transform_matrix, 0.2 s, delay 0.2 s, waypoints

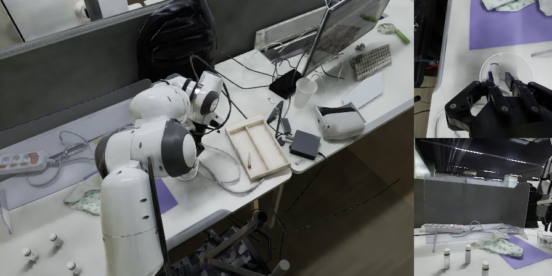R 464 -334 101, -23 49 -84, 97 3 -24, 31. Camera -114 -67 1078, 51 -32 -80, -53 -85 0
matrix: 0.094 0.970 -0.226 0.464 0.870 0.030 0.492 -0.334 0.484 -0.243 -0.841 0.101; gripper: 0.031

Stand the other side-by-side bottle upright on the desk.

matrix: 0.092 0.970 -0.225 0.458 0.870 0.032 0.492 -0.328 0.485 -0.241 -0.841 0.078
